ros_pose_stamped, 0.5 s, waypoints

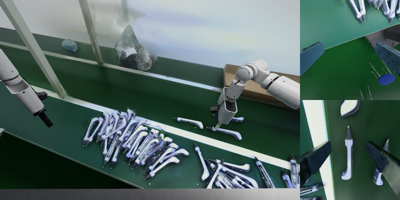R 504 -364 70, -1 0 -100, 96 -29 -1, 63. L 411 430 237, -6 -3 -100, -63 -78 6, 94. Base. Camera 59 -1 709, 69 -1 -72, 0 -100 1
right_pose: {position: {x: 0.5042, y: -0.3641, z: 0.0704}, orientation: {x: -0.803, y: -0.596, z: 0.004, w: 0.003}}
right_gripper: {position: 0.0626}
left_pose: {position: {x: 0.4107, y: 0.4297, z: 0.2369}, orientation: {x: 0.942, y: -0.334, z: -0.021, w: 0.022}}
left_gripper: {position: 0.0940}
base: {forward: 0.0000, left: 0.0000, turn_left: 0.000}

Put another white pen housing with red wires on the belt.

right_pose: {position: {x: 0.5027, y: -0.3590, z: 0.0734}, orientation: {x: -0.813, y: -0.583, z: 0.001, w: 0.003}}
right_gripper: {position: 0.0623}
left_pose: {position: {x: 0.4106, y: 0.4296, z: 0.2370}, orientation: {x: 0.942, y: -0.333, z: -0.021, w: 0.022}}
base: {forward: -0.0002, left: -0.0001, turn_left: -0.001}
